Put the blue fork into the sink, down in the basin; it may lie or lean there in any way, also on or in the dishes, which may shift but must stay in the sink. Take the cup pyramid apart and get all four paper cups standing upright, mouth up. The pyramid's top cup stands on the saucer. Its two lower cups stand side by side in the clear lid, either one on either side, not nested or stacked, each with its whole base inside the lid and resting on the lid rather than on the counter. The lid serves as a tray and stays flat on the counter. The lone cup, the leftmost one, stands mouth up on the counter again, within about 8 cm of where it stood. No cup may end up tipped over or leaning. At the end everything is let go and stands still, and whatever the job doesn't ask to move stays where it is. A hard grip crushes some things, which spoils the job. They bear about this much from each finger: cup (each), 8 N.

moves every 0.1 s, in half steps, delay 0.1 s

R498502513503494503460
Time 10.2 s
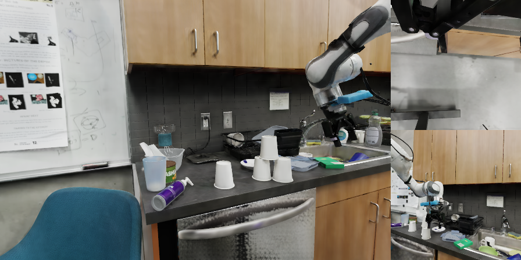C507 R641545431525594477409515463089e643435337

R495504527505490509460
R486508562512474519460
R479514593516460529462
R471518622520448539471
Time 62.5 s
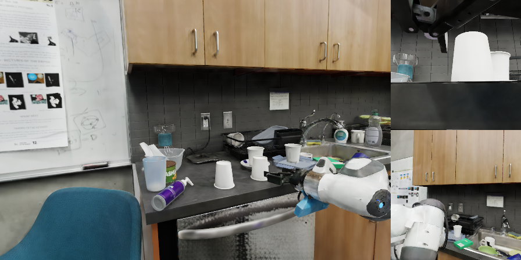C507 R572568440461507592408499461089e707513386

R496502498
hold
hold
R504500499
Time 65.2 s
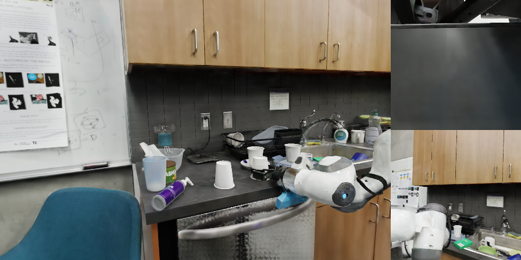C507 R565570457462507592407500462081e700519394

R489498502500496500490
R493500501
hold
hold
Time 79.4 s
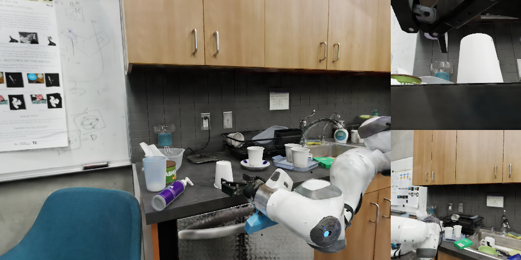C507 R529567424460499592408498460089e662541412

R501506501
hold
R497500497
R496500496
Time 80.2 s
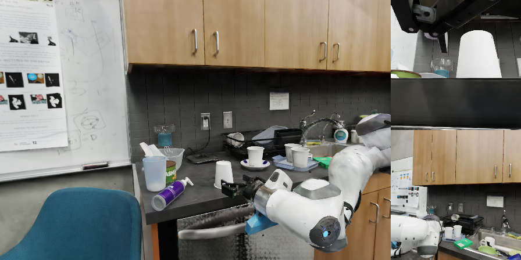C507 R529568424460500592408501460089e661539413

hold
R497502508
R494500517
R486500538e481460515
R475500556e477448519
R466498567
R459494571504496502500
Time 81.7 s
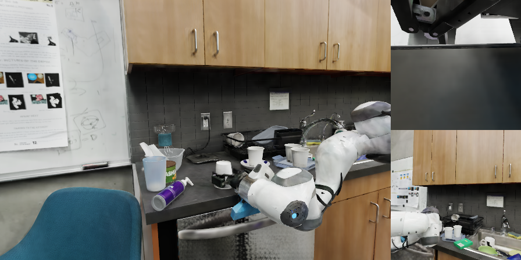C507 R524566441463499593407499463089e657529416

R490514504500496497476
R490514504500496497476
R493512504500496497479
R494510503499498499488
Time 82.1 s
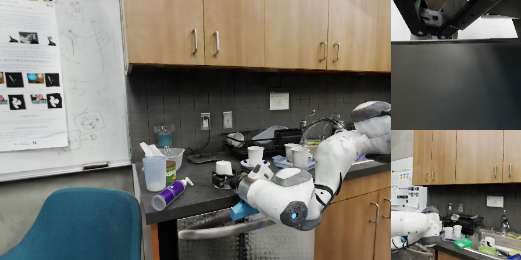C507 R523567441461500592408500461072e656529416

R499506501
R500506500
R501506499
R501504499
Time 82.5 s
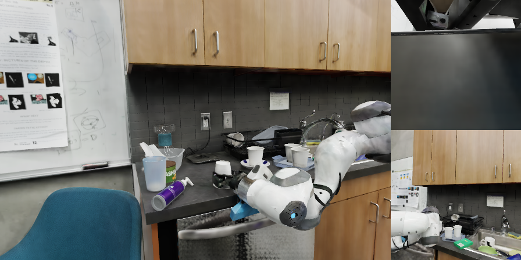C507 R522567442461500592408500461065e656529416

R501504499
R501504499
R501504499
hold
R501496499
R501488499
R500466497505498490500
R502444496509496481500
R502416493525490453500
R503394489537486431500
R508392488552480411500e560420491
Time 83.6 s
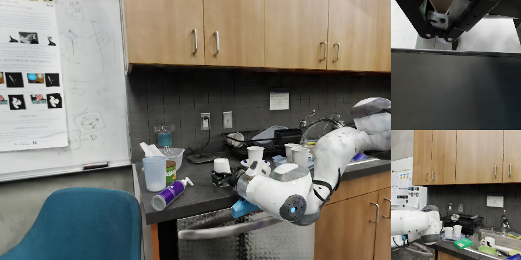C507 R521563441459501591410512459065e657525417

R515406489559478399500e577430483
R521438494566476395500
R523456495571474397500
R520466498576474400500e558398471
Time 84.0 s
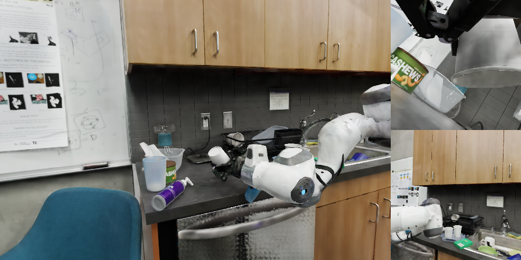C507 R519553440447498585432562459065e663514416

R514466498582472403500e545392469
R510466496587472406500
R506464495593470412500
R500466494598466412500e497368459
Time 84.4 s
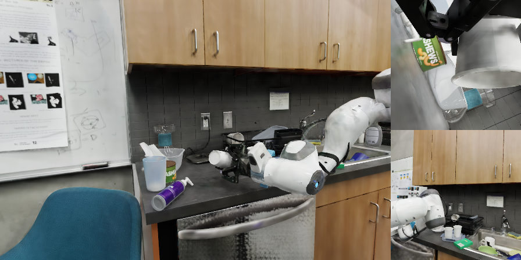C507 R520553440434499576477595481065e668500412

R496472496603464414500e482360454
R494478497605464416500
R496484498605464419500
R494492497606462424500
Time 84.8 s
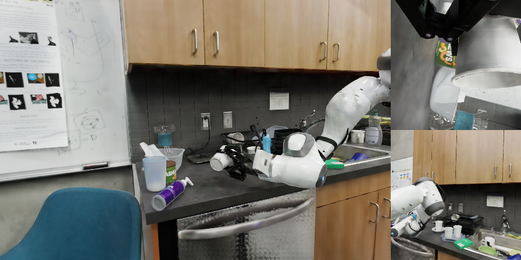C507 R520553440422499563519595524065e665484408

R490500495609460424500
R486504494610456428500
R483506491609456432500
R485512489603456440500
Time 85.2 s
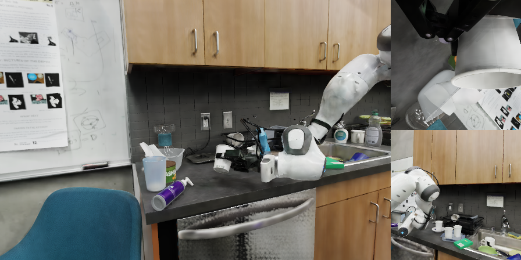C507 R520554440412503548540560569065e657468401

R486518488597458446500
R491528487578464458500
R493538487561472468500
R495538486538480482500
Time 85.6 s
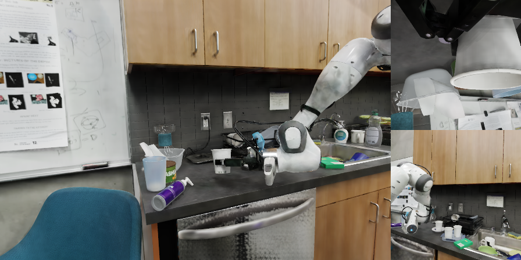C507 R518556441407508535536518591065e648460395

R496538484523486490500
R499532484513490496500
R499524484509492498500
R498518483506492500500
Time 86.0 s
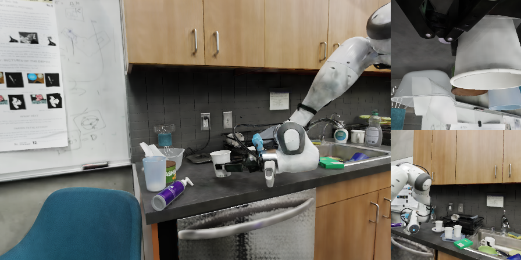C507 R518559441406511531532502595065e644459395

R495516483506492500500
R495516483504492502500
R495516483504494502500
R496516487
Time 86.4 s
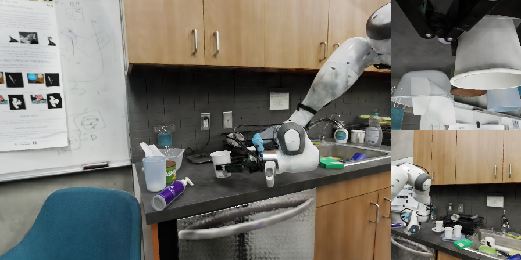C507 R518560440405512530530501595065e644459395

R496512490
R497508494
hold
R500496503
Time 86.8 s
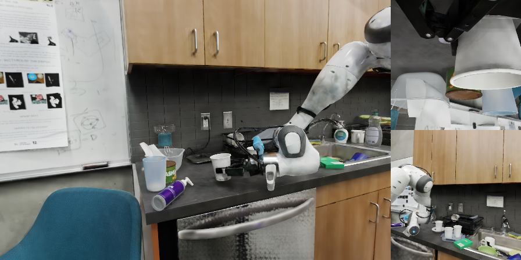C507 R518562438405511529529500596065e645461397

R501494504
R501492504
R503492503
R503494500
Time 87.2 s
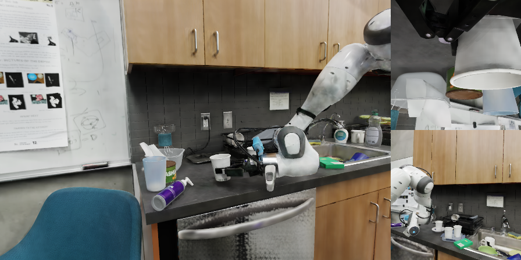C507 R517562439405511529529500596065e645462398

R503494500
R504496499
R504496499
R504498499
R504498499
R503498497
R503498497
R502498496
R502498496
R502510496
R500522497
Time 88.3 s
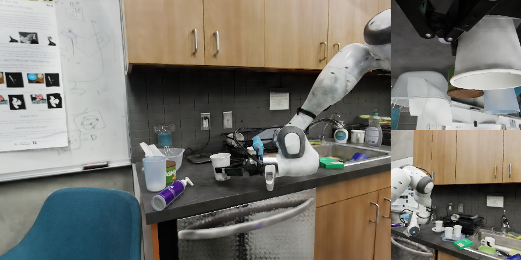C507 R518562439405510529529500596065e646462398

R499534499
R497544500
R494542500
R489540497
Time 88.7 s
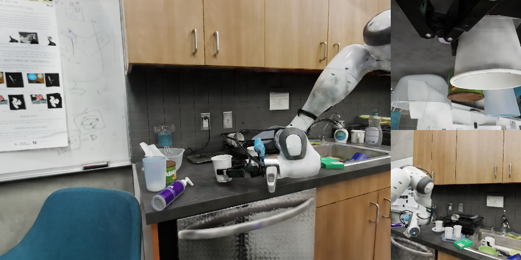C507 R519564439405511529529500596065e646462398

R486532499
R484526501
R487522501
R490522501
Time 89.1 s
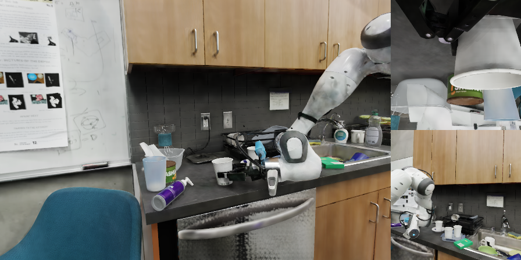C507 R519566438405511529529501596065e646464399

R494524500
R496524498
R496524498
R493522498
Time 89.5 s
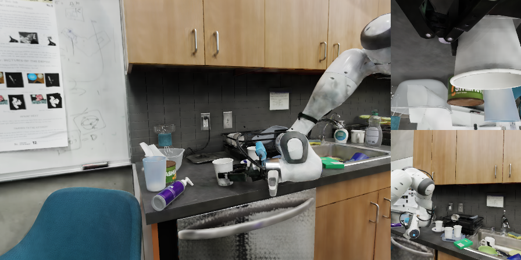C507 R520567439405511529529501596065e646464400

R492520497
R490518498
R490518498
R490518498
R490516498
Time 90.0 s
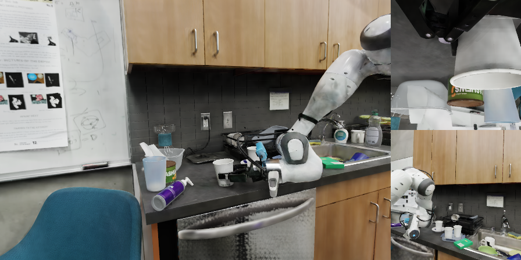C507 R520568438405511529529500596065e646465400

R490512501
R493508504
R494504505
R497500506
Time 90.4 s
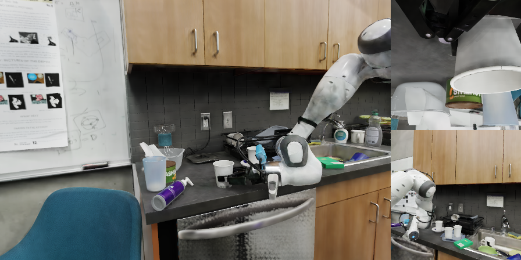C507 R519570438405510529529500596065e646467402

hold
hold
hold
hold
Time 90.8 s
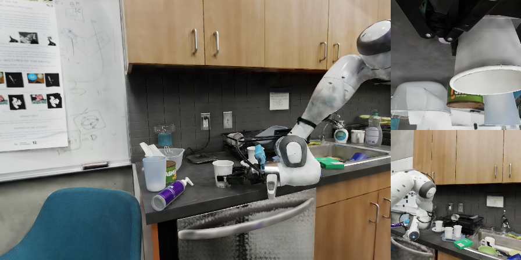C507 R519570439405510529529500596065e646468402

hold
R501500499500498497525
R501500499500498497525
R501500499500498497521
R501498499499500499512
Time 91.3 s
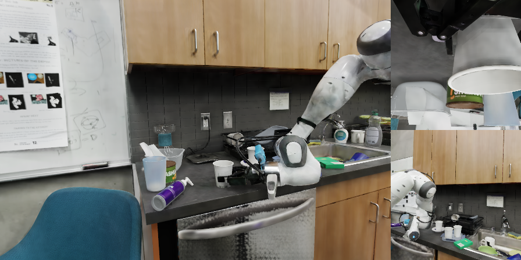C507 R519570438405510529529500596081e646468402

hold
hold
hold
hold
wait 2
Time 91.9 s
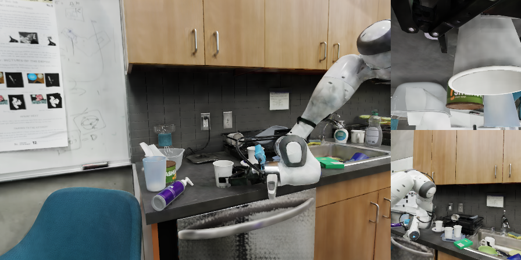C507 R519570439405510529529500596089e646468402

hold
hold
R507500496
R514500495
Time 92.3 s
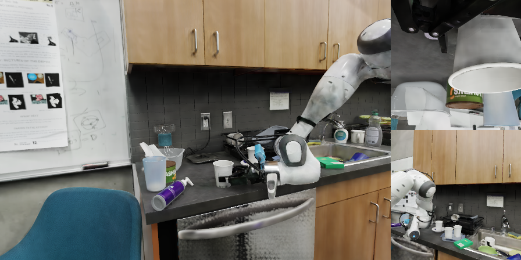C507 R519570438405510528529500596089e646467402

R534496490
R554492485
R580480481
R596466474
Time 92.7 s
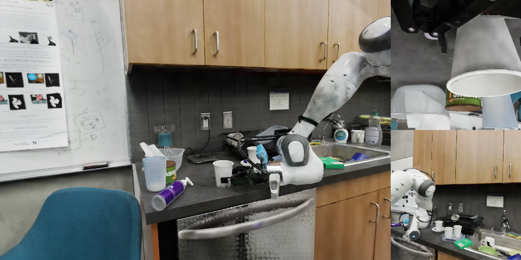C507 R522570437405512528529501596089e647465400

R603446470
R605434466504500504500
R586436467504498504500
R568444470504498504500
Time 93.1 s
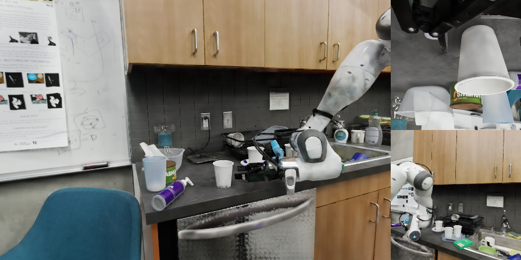C507 R535565435405513530530501595089e653458392

R541460476504496504500
R519470482504496504500e481464455
R505474487504496507500e486478473
R500476492504496507500
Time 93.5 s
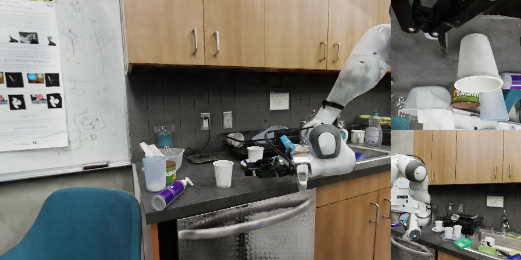C507 R542562432406514530530501595089e652450383

R497478494504498507500
R496478496504498507500
R497482497503498506500
R499488499
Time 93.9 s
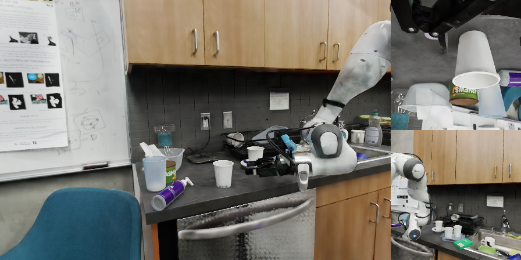C507 R542560431405512529530500596089e651449381

R500494500
hold
hold
hold
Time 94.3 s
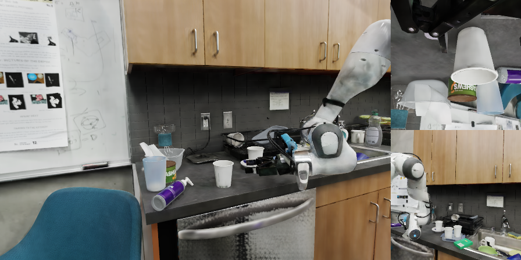C507 R542559431405511529529500596089e651448381

hold
hold
hold
hold
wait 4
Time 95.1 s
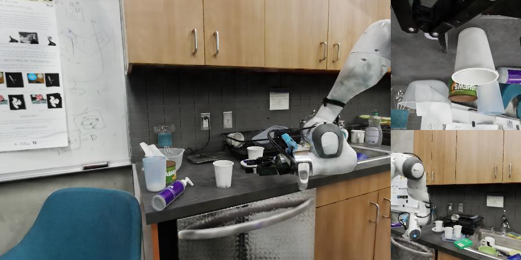C507 R542559431405511529529500596089e651448381

hold
hold
hold
hold
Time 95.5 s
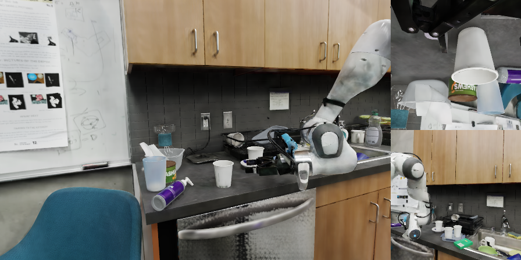C507 R542559431405511529529500596089e651448381

done
